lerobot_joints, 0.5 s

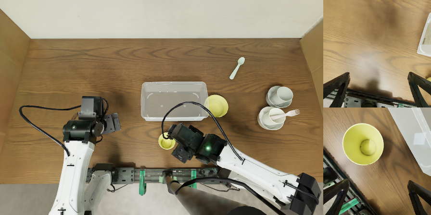R joints 57 65 45 -53 3 -1, 136 -62 125, 20 21 -96, 83 -56 5, 92. L joints -1 57 53 -67 -4 -13, 203 262 177, 30 8 -95, 24 -97 -1, 92. Camera 32 31 911, 32 0 -95, 0 -100 0
{"right_j1.pos": 57.0, "right_j2.pos": 65.1, "right_j3.pos": 45.1, "right_j4.pos": -52.7, "right_j5.pos": 3.2, "right_j6.pos": -0.7, "right_grip.pos": 99, "left_j1.pos": -1.5, "left_j2.pos": 57.4, "left_j3.pos": 53.2, "left_j4.pos": -67.3, "left_j5.pos": -4.3, "left_j6.pos": -13.1, "left_grip.pos": 99}

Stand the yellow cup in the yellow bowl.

{"right_j1.pos": 57.2, "right_j2.pos": 64.6, "right_j3.pos": 47.4, "right_j4.pos": -52.7, "right_j5.pos": -0.1, "right_j6.pos": -3.7, "right_grip.pos": 100, "left_j1.pos": -1.2, "left_j2.pos": 57.4, "left_j3.pos": 54.0, "left_j4.pos": -67.2, "left_j5.pos": -3.9, "left_j6.pos": -12.9, "left_grip.pos": 100}
